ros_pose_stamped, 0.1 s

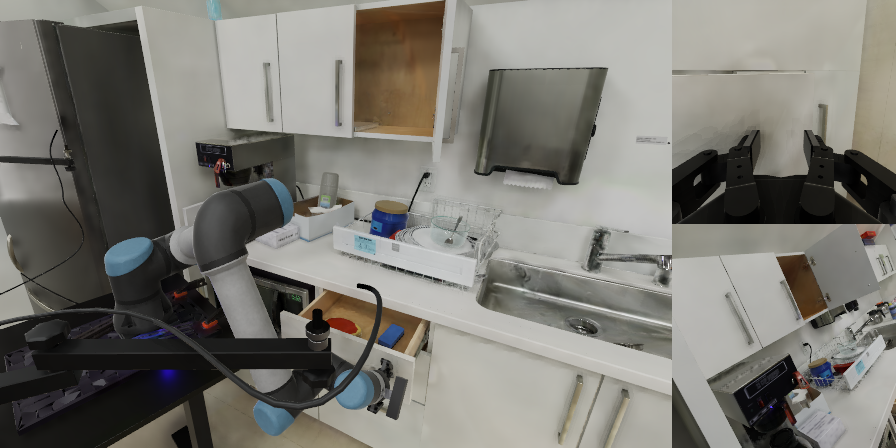R 426 -556 -117, 74 21 -64, -62 -18 -77, 40. Camera -196 -978 657, 66 66 -37, 71 -71 0
pose: {position: {x: 0.4261, y: -0.5560, z: -0.1170}, orientation: {x: -0.723, y: 0.547, z: -0.256, w: 0.336}}
gripper: {position: 0.0403}

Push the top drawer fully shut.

pose: {position: {x: 0.4667, y: -0.5426, z: -0.1260}, orientation: {x: -0.722, y: 0.547, z: -0.255, w: 0.339}}
gripper: {position: 0.0402}
